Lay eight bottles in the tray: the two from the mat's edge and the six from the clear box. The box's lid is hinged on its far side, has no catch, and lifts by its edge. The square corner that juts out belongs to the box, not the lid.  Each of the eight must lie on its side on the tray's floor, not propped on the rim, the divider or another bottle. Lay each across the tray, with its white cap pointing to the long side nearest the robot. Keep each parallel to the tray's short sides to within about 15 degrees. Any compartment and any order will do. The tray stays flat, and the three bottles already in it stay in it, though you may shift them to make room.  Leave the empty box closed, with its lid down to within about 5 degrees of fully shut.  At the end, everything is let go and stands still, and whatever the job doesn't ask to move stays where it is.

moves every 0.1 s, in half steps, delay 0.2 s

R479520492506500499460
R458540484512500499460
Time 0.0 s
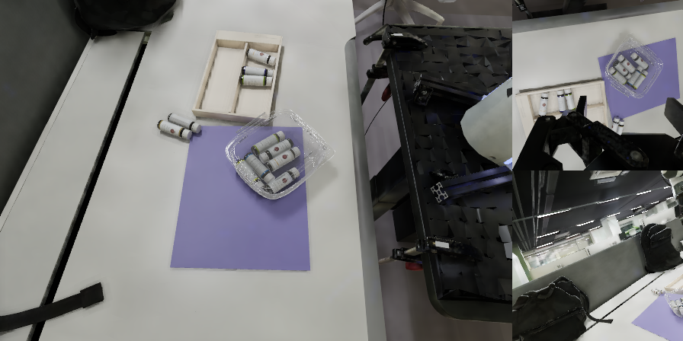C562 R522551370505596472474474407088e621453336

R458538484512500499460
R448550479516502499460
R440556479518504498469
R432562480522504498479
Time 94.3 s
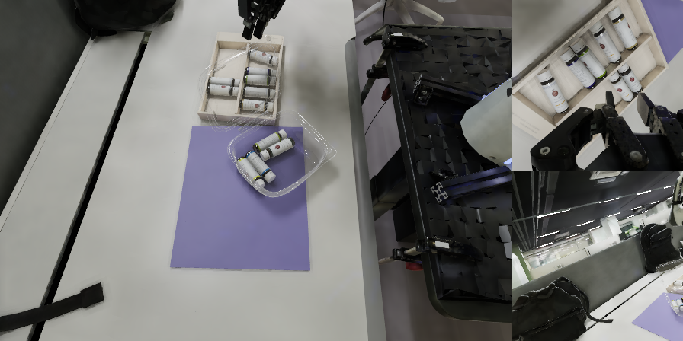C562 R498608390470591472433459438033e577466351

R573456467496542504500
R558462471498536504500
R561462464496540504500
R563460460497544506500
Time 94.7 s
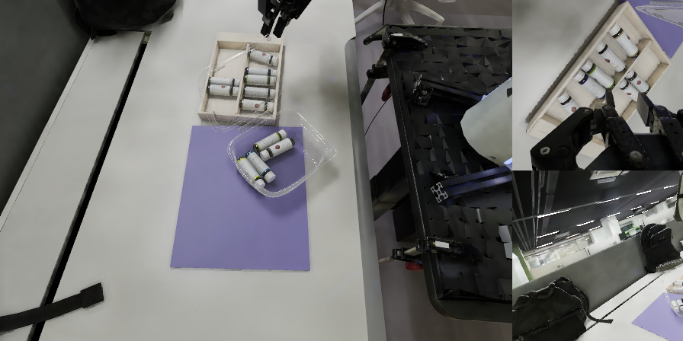C562 R509605387465591478423459451033e586460346

R564462452497550506500
R563464444497552506500
R552468435499554506500
R544472430499554506500
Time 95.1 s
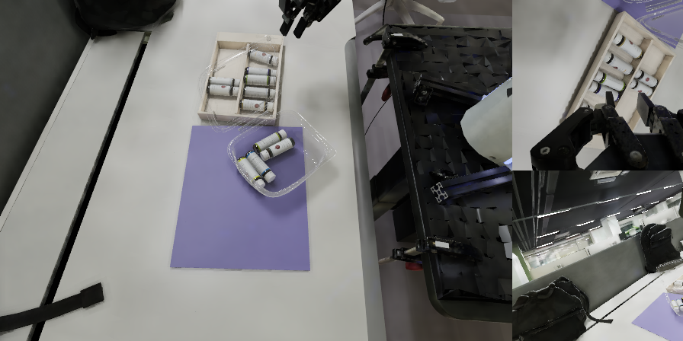C562 R520602382460591489413459474033e597456340

R531478423499554506500
R521484420497554506500
R506492415497554506500
R496500414499552506500
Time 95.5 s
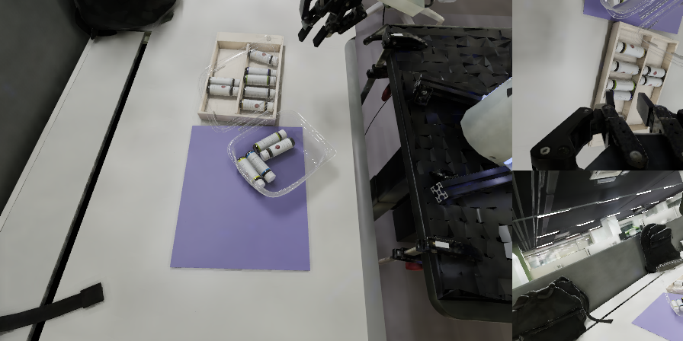C562 R526600374458591500409458496033e602454335

R482508409499550506500
R465512409490548505500
R458512432490536505500e447512515
R453512450492526503500e447512517
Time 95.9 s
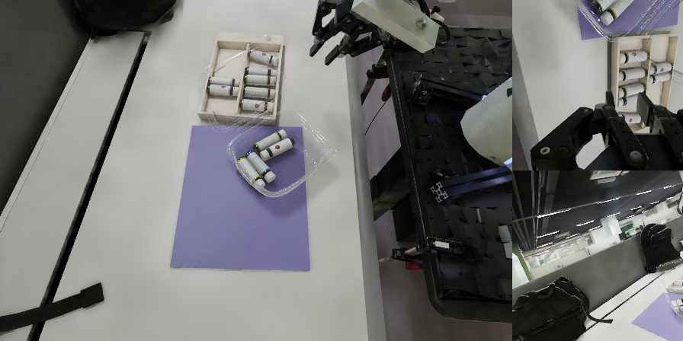C562 R530600363457590509412457518033e602454332

R453510472494514503500
R459506494
R464502505
R468500505
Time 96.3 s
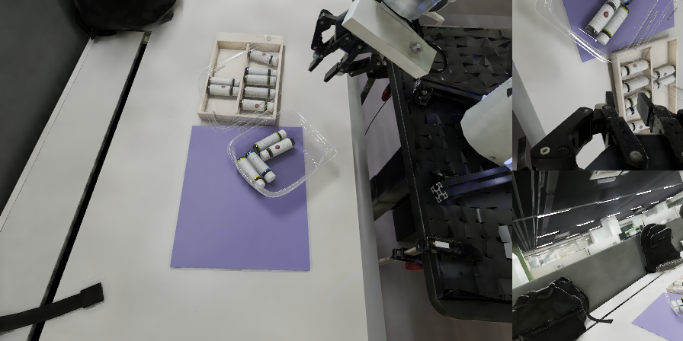C562 R528602356458590510414457529033e599454333

R470498505
R470496505
R474498506
R482500504
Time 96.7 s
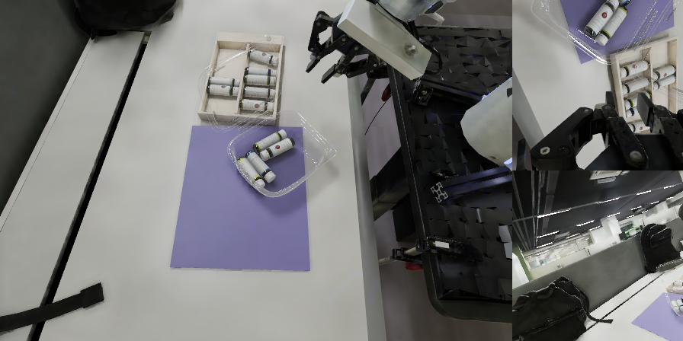C562 R526602356458590510415457529033e598455333

R490502503
hold
hold
hold
